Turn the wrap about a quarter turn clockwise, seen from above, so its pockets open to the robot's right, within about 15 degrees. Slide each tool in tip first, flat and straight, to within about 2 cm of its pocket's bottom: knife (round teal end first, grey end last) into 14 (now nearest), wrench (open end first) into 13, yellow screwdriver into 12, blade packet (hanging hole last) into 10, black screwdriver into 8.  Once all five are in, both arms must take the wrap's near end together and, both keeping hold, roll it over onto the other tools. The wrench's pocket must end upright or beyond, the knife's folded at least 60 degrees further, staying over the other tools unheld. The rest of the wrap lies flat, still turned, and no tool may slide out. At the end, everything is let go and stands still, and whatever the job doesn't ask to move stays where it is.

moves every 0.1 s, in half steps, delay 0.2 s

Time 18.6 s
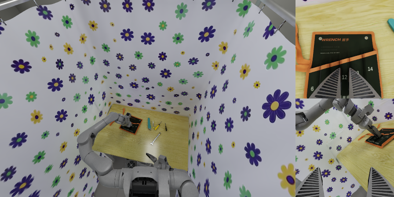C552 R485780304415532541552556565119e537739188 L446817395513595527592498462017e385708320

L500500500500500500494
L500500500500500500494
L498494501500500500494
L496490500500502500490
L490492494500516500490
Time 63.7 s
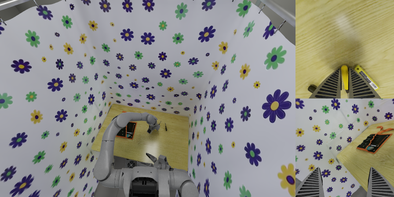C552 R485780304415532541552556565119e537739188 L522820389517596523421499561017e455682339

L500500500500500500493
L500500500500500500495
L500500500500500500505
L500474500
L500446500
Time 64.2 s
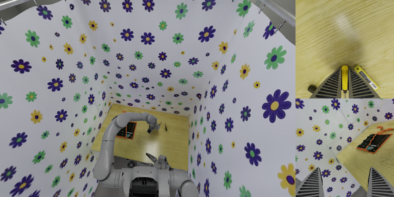C552 R485780304415532541552556565119e537739188 L522820389517596523421499561015e455681338

L489444496500486500500
L477458494500474500500
L467476492500458500500
L458486492500444500500
L453494492500440500500
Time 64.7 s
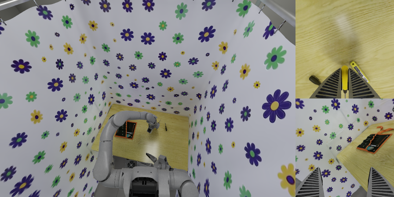C552 R485780304415532541552556565119e537739188 L518810389513596526413499550015e451675338

L453496492500440500500e464510509
L454498490499438498500e467516510
L451506482497438499500
L452504484498440501500
L453504486497440499500
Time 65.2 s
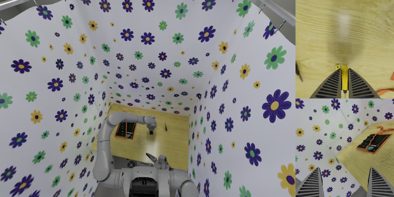C552 R485780304415532541552556565119e537739188 L505809388498595530400499498015e444676339

L453506486499440498500
L452506484500438500500
L452508481498438501500
L453510483498440501500
L453512486498440501500e514512502
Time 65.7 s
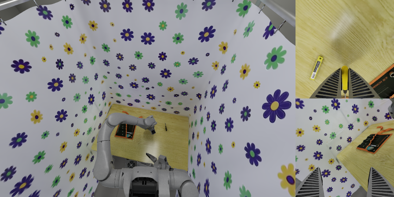C552 R485780304415532541552556565119e537739188 L492809386483595525416499446015e443679340

L454514485497438499500e514512502
L455510491500440500500
L456510489500440500500
L461512486498448501500
L465512489498456501500
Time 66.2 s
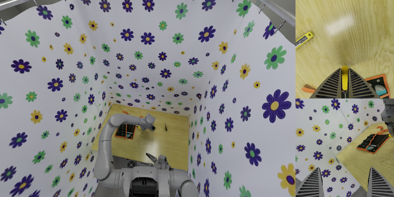C552 R485780304415532541552556565119e537739188 L479812382473596512456499410015e444683341

L478508488497470499500
L487506491499480498500e506496499
L494504492499490498500e508490498
L501496502
L504498498
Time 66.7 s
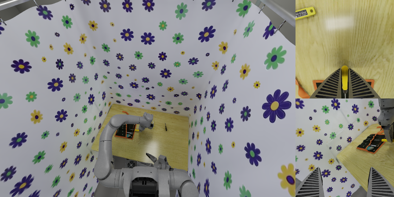C552 R485780304415532541552556565119e537739188 L473814380471596504483499401015e444687342

L502500495
L502500495
L502500495
L503500496
hold
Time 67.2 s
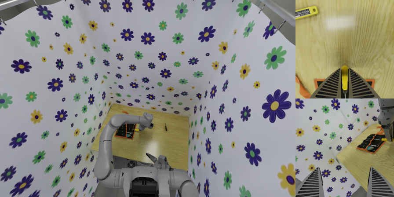C552 R485780304415532541552556565119e537739188 L473813380471596504484499401015e445686341

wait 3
L496508500500502500509
L488518499
L482520500
L477520503
L470514506e487496500
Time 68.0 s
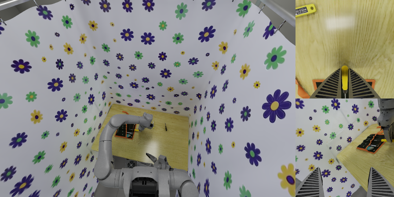C552 R485780304415532541552556565119e537739188 L471815380471596503484499401016e444686342

L464510509e484490499
L461502511
L455502509
L453502508
L456502511
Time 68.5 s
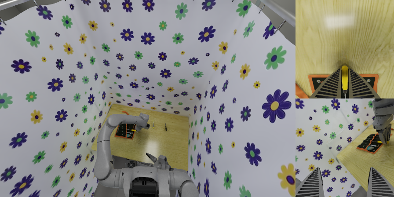C552 R485780304415532541552556565119e537739188 L462818381471596503483498401016e439686342

L460500514
L463500515
L466500513
L470500511
L482500509
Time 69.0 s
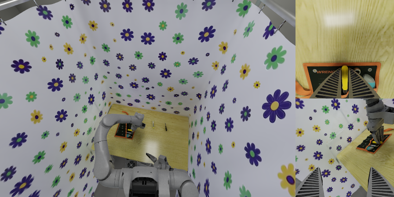C552 R485780304415532541552556565119e537739188 L452819382471596503484498401016e431684341

L484498508
L482498509
L482498509
L490500507
L492500506
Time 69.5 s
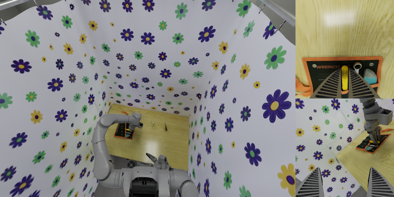C552 R485780304415532541552556565119e537739188 L447819383471596503484498401016e428683341

L490500507
L488498506
L489498505
L490500507
L495500507
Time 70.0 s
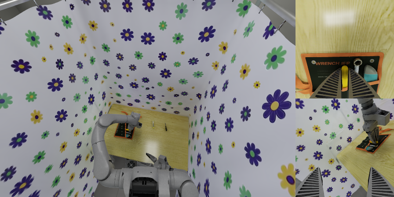C552 R485780304415532541552556565119e537739188 L444819384471596503484498401016e426683340

L498500505
L498498505
L498498505
L501500506
L501500506
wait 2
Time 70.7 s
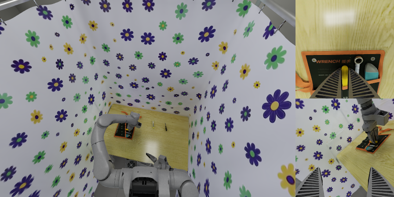C552 R485780304415532541552556565119e537739188 L443819384471596503484498401016e425683340

hold
hold
L500500500500502500514
L500498500500502500508
L520498495
L539498494499500498500
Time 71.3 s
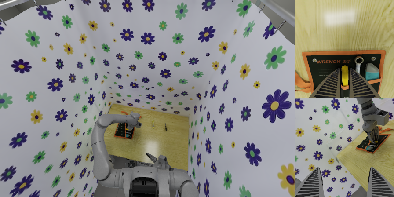C552 R485780304415532541552556565119e537739188 L443819385471596504483499402023e425683340

L538502490496496484500
L525506487493494472500
L514506488494494474500
L511506490495496480500
L506504490496498488500
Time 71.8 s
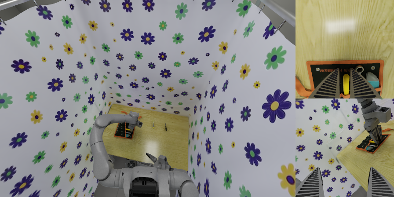C552 R485780304415532541552556565119e537739188 L450819384483599502483499401024e421683339

L503502492
L505500493
L505500493
L504500494
L503500496
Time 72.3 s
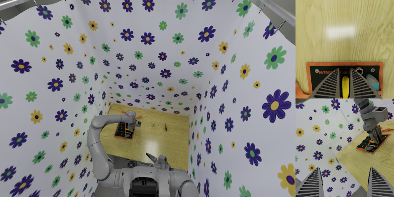C552 R485780304415532541552556565119e537739188 L450820384489599501485499401024e415684338

hold
hold
L500500500500500500495
L500500500500500500495
L500500500500500500490
L500500500500500500491
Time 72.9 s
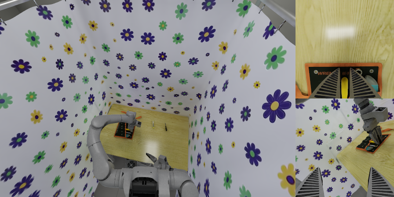C552 R485780304415532541552556565119e537739188 L451820383490599500485499401020e415684338

L500500500500500500493
hold
hold
hold
hold
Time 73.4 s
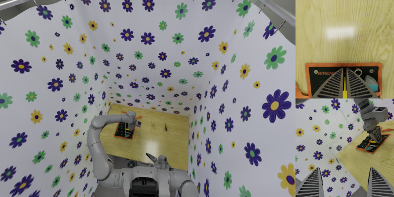C552 R485780304415532541552556565119e537739188 L451820383490599500485499401005e415684338

hold
L487500502
L477500503
L473500505
L475498508
L483498506
L491498505
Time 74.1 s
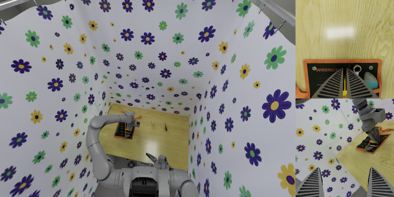C552 R485780304415532541552556565119e537739188 L448820383490600499485498401005e413683337

L496498504
L496498504
L496500504
L496500504
hold
hold
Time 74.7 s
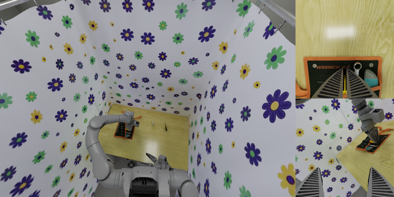C552 R485780304415532541552556565119e537739188 L446820383490600500485498401005e412683337

hold
hold
L504474500500500500523
L507448501500500500523
L532450506504516503512
L558462509504534504500
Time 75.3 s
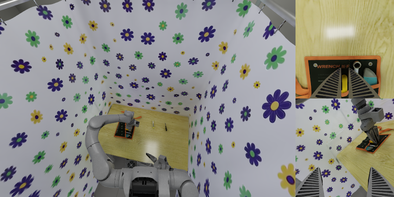C552 R485780304415532541552556565119e537739188 L447817383490599500484498401020e413681337

L583476509505550506500
L593482511508556507500
L598486507508556507500e557492511
L598488507505556506500e556496510
L598496504505556506500
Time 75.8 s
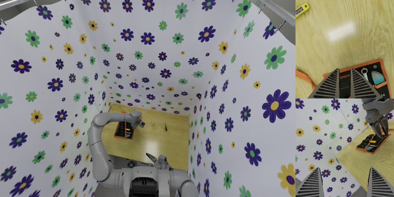C552 R485780304415532541552556565119e537739188 L463809388487599510451502413026e423675338

L596498508507556505500
L594500508506558508500
L595502510506556508500
L597508509507556505500
L596512508507556505500
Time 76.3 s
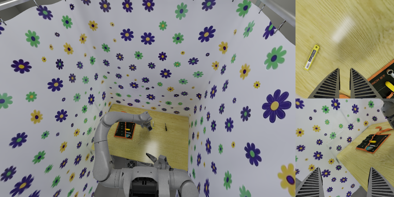C552 R485780304415532541552556565119e537739188 L488807391489597522414502448026e438675339

L585512504505550506500
L576510504504542504500
L553508502502528504500
L534506501501518502500
L518504500501508502500
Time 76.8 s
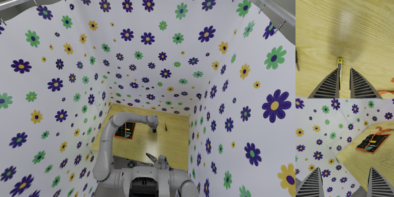C552 R485780304415532541552556565119e537739188 L509809394496595531401499489026e451676338

L506504499
Le493508504
Le491506505
hold
hold
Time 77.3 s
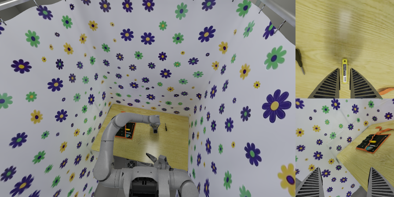C552 R485780304415532541552556565119e537739188 L513810394496595532400498495026e454678338

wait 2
L502516499
L502528499
L502524499
L501520502
L500518504
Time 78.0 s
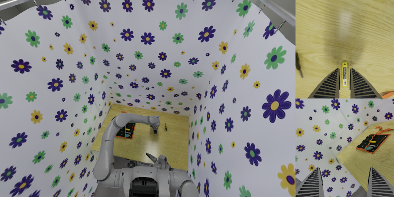C552 R485780304415532541552556565119e537739188 L513813393496595531400498494026e454680339

L501518502
L502510504
L500508504
L500510504
L501512502
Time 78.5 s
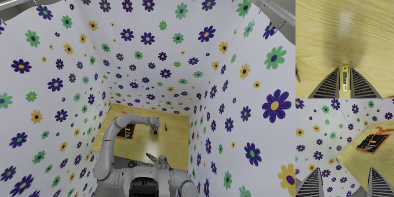C552 R485780304415532541552556565119e537739188 L513817393496595531400498494026e455683339

L502510504
L500508504
L500508504
L500506504
L500502504
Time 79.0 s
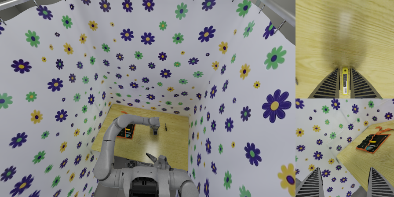C552 R485780304415532541552556565119e537739188 L513819393496595531400498494026e456685339

hold
hold
hold
hold
hold
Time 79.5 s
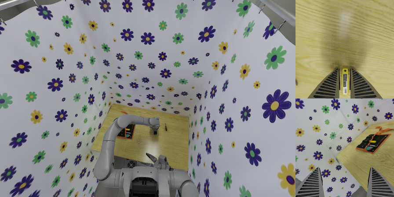C552 R485780304415532541552556565119e537739188 L513820394496595532400498494026e456685339

hold
L500500500501500497495
L500500500501500497495
L497500499500500500490
L500498500500500500490
L500498500500500500491
L500500500500500500493
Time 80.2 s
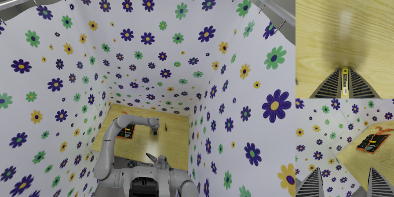C552 R485780304415532541552556565119e537739188 L513820394497595532400499494016e456685339

L499500498500500500495
L499500498500500500495
L499474498500500500505
L500450500
L488446499500488500500
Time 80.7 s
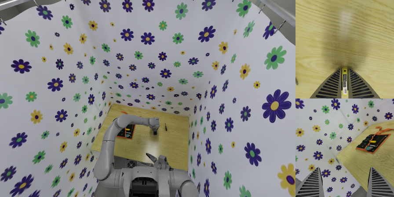C552 R485780304415532541552556565119e537739188 L513819394497595532400499495014e455684339

L471456497498478501500
L449476497499460498500
L433490496499446498500
L427498492500440500500
L428500491500440500500
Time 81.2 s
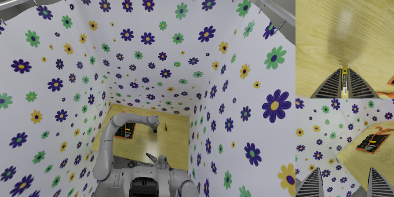C552 R485780304415532541552556565119e537739188 L505809394490595531403499474014e451678339

L427504490500440500500
L426506491499440498500
L427510490497442499500
L426512491498442501500e496510502
L428514491500440500500e497510504
